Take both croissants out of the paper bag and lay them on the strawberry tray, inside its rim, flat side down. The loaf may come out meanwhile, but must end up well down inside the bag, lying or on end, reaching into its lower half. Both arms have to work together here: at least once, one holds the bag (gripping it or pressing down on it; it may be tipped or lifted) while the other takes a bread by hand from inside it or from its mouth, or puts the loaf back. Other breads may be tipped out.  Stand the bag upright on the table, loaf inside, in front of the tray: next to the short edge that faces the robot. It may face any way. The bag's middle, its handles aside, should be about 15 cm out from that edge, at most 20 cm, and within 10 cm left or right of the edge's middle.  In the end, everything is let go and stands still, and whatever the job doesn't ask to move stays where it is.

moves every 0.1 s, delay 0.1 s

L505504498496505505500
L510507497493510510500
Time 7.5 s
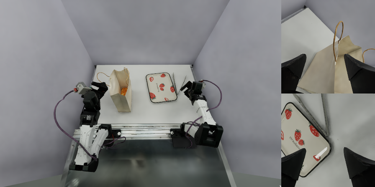C559 R597707376520564574576538447087 L430657357473520594570437534086

L515505495490516515489
L518500494488520519489
L519491493488522522482
L518484492489523523489
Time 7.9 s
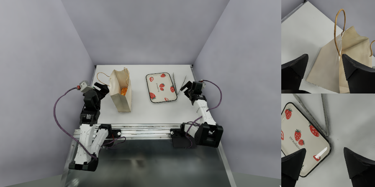C559 R597707376520564574576538447087 L433661356481528594580449532075

L515483492490519523483
L511484491490515522489
L520487490490514521486
L526489489490512520493
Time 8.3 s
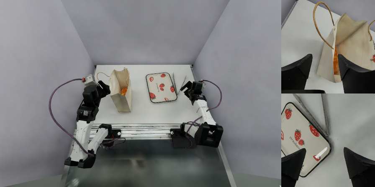C559 R597707376520564574576538447087 L439657355494536593593468519056

L546491486491516520491
L559493485492519520495
L563492486494518518492
L559491489496514516495
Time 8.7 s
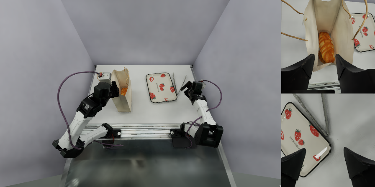C559 R597707376520564574576538447087 L461656351514546588599487491046

L539489494498507511495
L524487497500503506500
L504488499502498502500
L493484499504496499500
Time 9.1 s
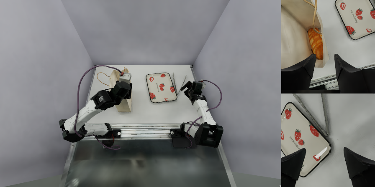C559 R597707376520564574576538447087 L479657349520554582597501476041

L491485500504495498500
L491486501504496498500
L492486501503496498500
L493487501503497498500
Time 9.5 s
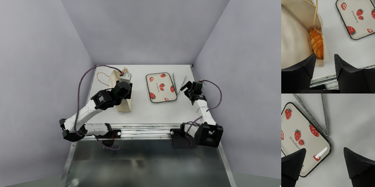C559 R597707376520564574576538447087 L478657349519554582597502477041

L494488501503497498500
L495494501502498499500
L497498500
L498499499
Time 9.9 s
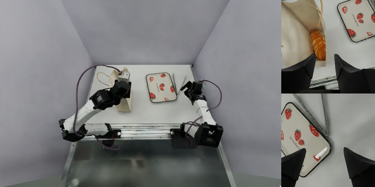C559 R597707376520564574576538447087 L477654349517551584598501479041

hold
hold
hold
hold
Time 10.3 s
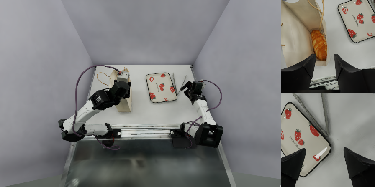C559 R597707376520564574576538447087 L476654349517551584598501480041

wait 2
L507500506501502497500
L514499512503503495500
L513509521503501495492
L511520527502500497492
L508522523500500500494
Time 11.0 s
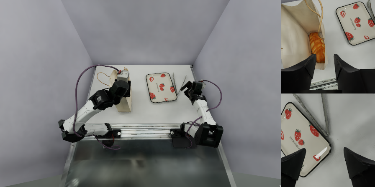C559 R597707376520564574576538447087 L478654352518549586598497481036

L509522518500502500492
L511520514500503499493
L509522512500503500495
L506521509499503501494
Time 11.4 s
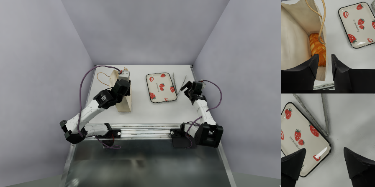C559 R597707376520564574576538447087 L478660356516549586599498483027

L505516506500503500494
L504515504500503500495
L503515504500503500500
L503514504
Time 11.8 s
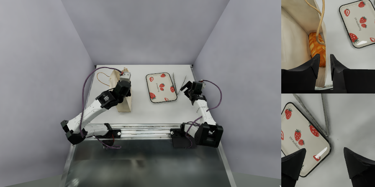C559 R597707376520564574576538447087 L478664358515550585599498483021

L503514504499503501500
L503514503499503501500
L502513503499503502500
L502512502499503501500
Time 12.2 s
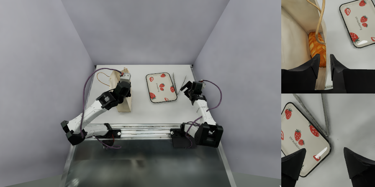C559 R597707376520564574576538447087 L478667358515550585599498483021

L502509502
L502509502
L502509501499502502500
L502510501499502502480
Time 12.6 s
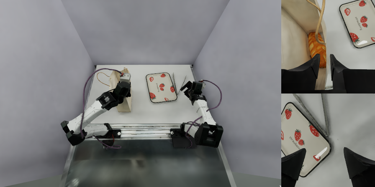C559 R597707376520564574576538447087 L478667358516550585599498483021

L502509501499502502480
L501508500498502502488
L501507500
L500507500
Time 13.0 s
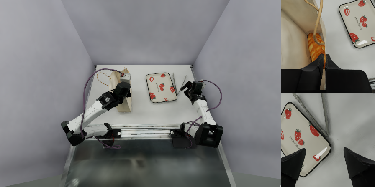C559 R597707376520564574576538447087 L478668359517549585598498482003

L500507500
L500506499
L500506499
L500506499
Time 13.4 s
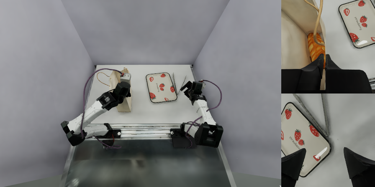C559 R597707376520564574576538447087 L478668359517549585598498481003

L500506499
L499506499
L499506499
L499506499
L499506499
L498504496496500503499
L497502493494501504499
L500487492493501499499
L503471490493502494499
L504459488493502486499
L505450487494502479499
L504444489496499472499
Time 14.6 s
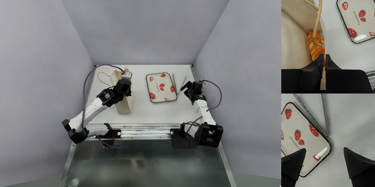C559 R597707376520564574576538447087 L479665357520557580598496479003

L504440491497498468499
L504442493497495466499
L504444494497494465499
L505450493496493465499
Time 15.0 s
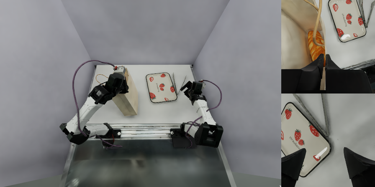C559 R597707376520564574576538447087 L478655355530558576595473484003

L506454493495492465499
L506456492495492465499
L507454491496491465499
L507453491497492464499
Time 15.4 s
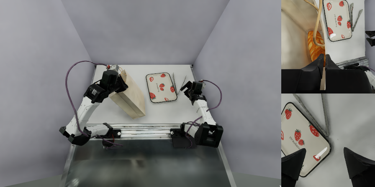C559 R597707376520564574576538447087 L477652355536560572587451498003

L507451490499492464499
L506456490499493463499
L508465489498494464499
L509478491496495465499
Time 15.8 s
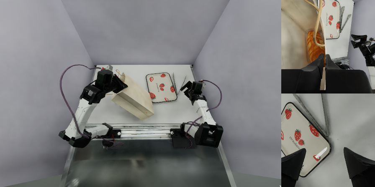C559 R597707376520564574576538447087 L476649353542558570573432512003

L510486493495496465499
L511488494495497465499
L511486494496497465499
L512482493497498464499
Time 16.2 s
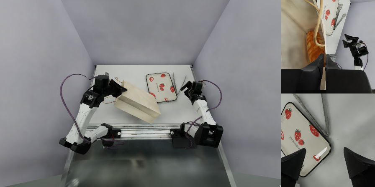C559 R597707376520564574576538447087 L474657351548558565555422530003

L513481492497499464499
L512484493497500464499
L511486493497501465499
L511485494497502466499
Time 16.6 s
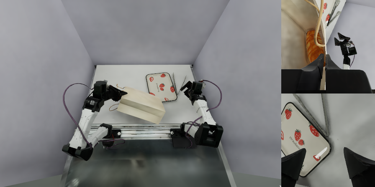C559 R597707376520564574576538447087 L474666350557554562532416544003

L511482493497503467499
L511480491498505467499
L511482488498507468499
L507484490498509470499
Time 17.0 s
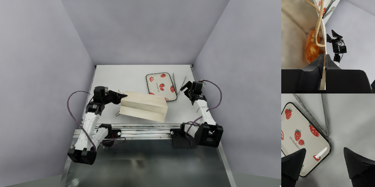C559 R597707376520564574576538447087 L473674349566547559510417555003

L504485492498510472499
L496482501498510474499
L490481507498509476499
L486482512498510477499
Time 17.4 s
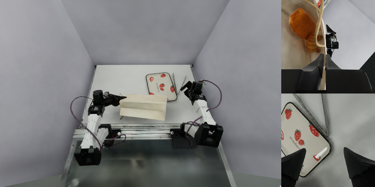C559 R597707376520564574576538447087 L470679349575537555492422562003

L486485512498511478499
L486491510498511479499
L486496508498512479499
L486498506498512480499
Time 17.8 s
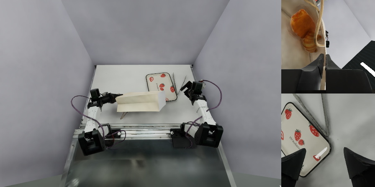C559 R597707376520564574576538447087 L462685357580531551479434572003

L488498504498511480499
L493490500501510484499
L495483499503509485499
L496479500504508486499
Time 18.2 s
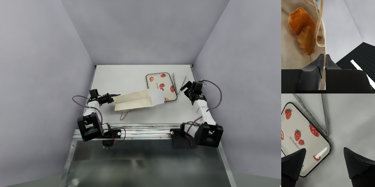C559 R597707376520564574576538447087 L457693361585526546474444578003

L494478504502507486499
L494477506502506487499
L495476506503505488499
L497475503504504490499
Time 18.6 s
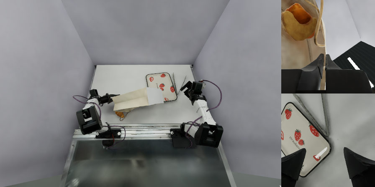C559 R597707376520564574576538447087 L455696362587522543473449581003

L497475504505504491499
L496475505505503491499
L495476508504503491499
L494477508503503491499
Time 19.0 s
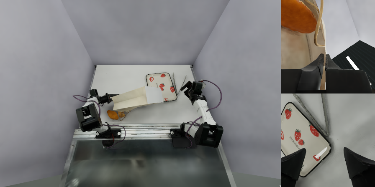C559 R597707376520564574576538447087 L454697363588520543472450582003

L496476507504503492499
L497475505505503493499
L499475502505503493499
L499475501505503493499
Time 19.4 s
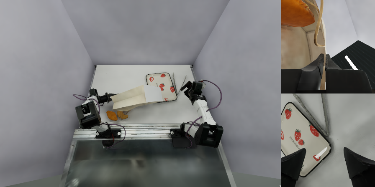C559 R597707376520564574576538447087 L453697365589519542471452583003

L499475502505502493499
L499475503505502493499
L499477503504502494499
L499481502504502495499
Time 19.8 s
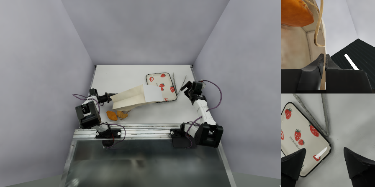C559 R597707376520564574576538447087 L453695365589517542471451582003

L500487500503501497499
L501495497
L501500497
L502502497
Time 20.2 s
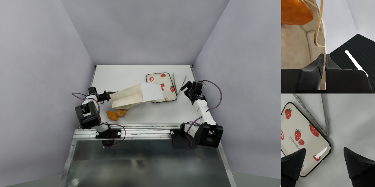C559 R597707376520564574576538447087 L453690366590512541470449580003

L501504498
L501505498
L501505498
L501505499
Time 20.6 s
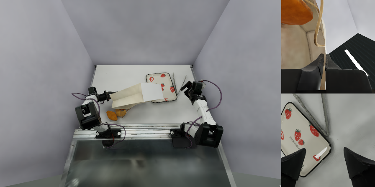C559 R597707376520564574576538447087 L453690365590511541470449580003

L501504500
L500502500
hold
hold
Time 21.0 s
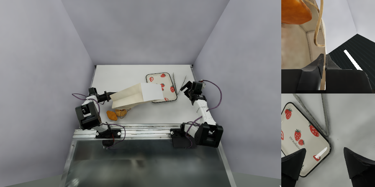C559 R597707376520564574576538447087 L453691365590511541469450581003

hold
hold
hold
hold
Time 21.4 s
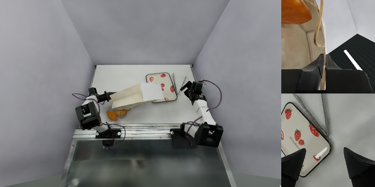C559 R597707376520564574576538447087 L453691365590511541469450581003

hold
L503498502499502500499
L507495502498504499499
L514495505496508498499
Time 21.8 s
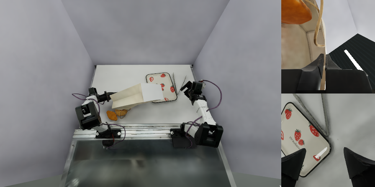C559 R597707376520564574576538447087 L453691365591511541469450581003

L521497509495512497499
L526501513494514496499
L528504514493514496499
L531503511495515497499
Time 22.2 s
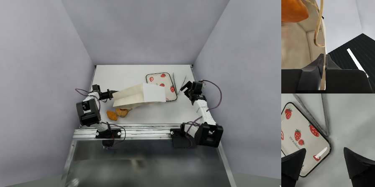C559 R597707376520564574576538447087 L460690367595511530479453586003

L533500510496515497499
L536499506498515498499
L539500500498515498499
L540502498498515498499
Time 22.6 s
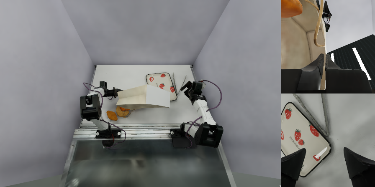C559 R597707376520564574576538447087 L471691368598511514493455589003

L540504500498515498499
L537505502497515498499
L532505503497513498499
L524503503498510498499
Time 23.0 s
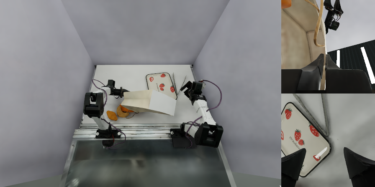C559 R597707376520564574576538447087 L484693367599511497507456590003

L520503500498508498499
L517502500498507499499
L516502501498507499499
L514502502498506498499
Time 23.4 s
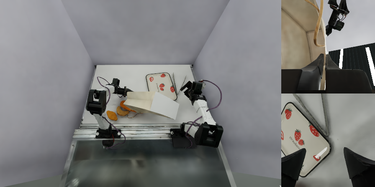C559 R597707376520564574576538447087 L490693367599511489515456589003

L513503500498505499499
L510503499497504499499
L510502501498504499499
L510502503498504499499
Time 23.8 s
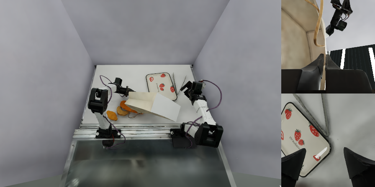C559 R597707376520564574576538447087 L493694366598511485518456588003

L511503503498504498499
L508503502498503498499
L506503502498502499499
L504502502498501499499
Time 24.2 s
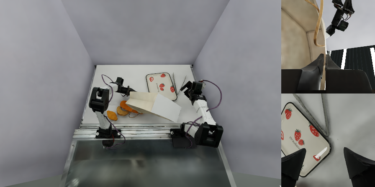C559 R597707376520564574576538447087 L495694367598511482521456587003

L503502503497501499499
L503502503497501499499
L503502502497501499499
L503501502498501499499
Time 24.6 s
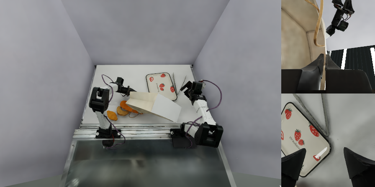C559 R597707376520564574576538447087 L495694367598511482521456587003

L502499502
L501498501
L500498501
hold
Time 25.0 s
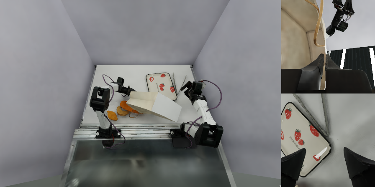C559 R597707376520564574576538447087 L496695367598511482521457588003

hold
hold
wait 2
L498496494497500504499
L496492488495501508499
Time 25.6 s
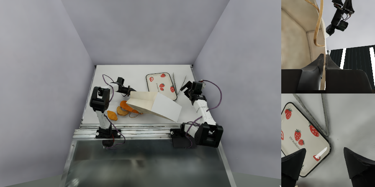C559 R597707376520564574576538447087 L496694367598510481521457588003

L494475484499501511499
L492461481505501514499
L488451481515500514499
L486443482523500514499
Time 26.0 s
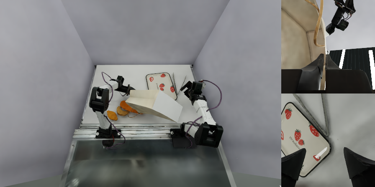C559 R597707376520564574576538447087 L496687366597514480524459588003

L481453490528498512499
L478468498528497512499
L476484504526496512499
L476492507526496512499
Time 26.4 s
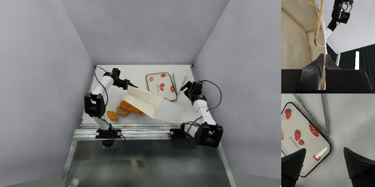C559 R597707376520564574576538447087 L492669365596524487526439575003

L476492507528496512499
L476489507530497511499
L475486507531497511499
L475484507532496512499
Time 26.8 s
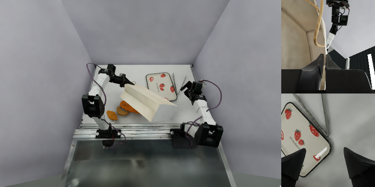C559 R597707376520564574576538447087 L486665369595531497527424560003

L475485507530496513499
L476485508530496514499
L477482511530497515499
L476481513531496516499
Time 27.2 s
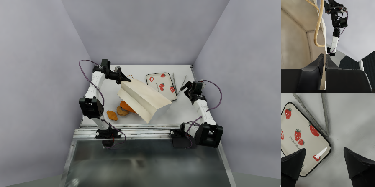C559 R597707376520564574576538447087 L481658372593536508531413539003

L476480514531496516499
L475483517530495516499
L475485518529495517499
L475487520529495517499
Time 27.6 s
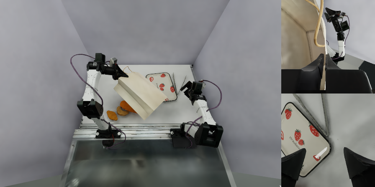C559 R597707376520564574576538447087 L476649375589540522538408513003

L474490524529494518499
L473494528528493519499
L474498530528492521499
L474498531529492522499
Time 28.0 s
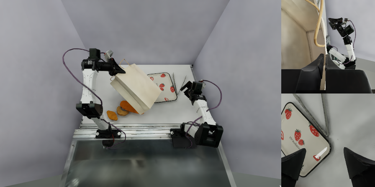C559 R597707376520564574576538447087 L472642379584542534547412491003

L474498532530492522499
L474495532530492522499
L473491533532491523499
L471486533534491524499
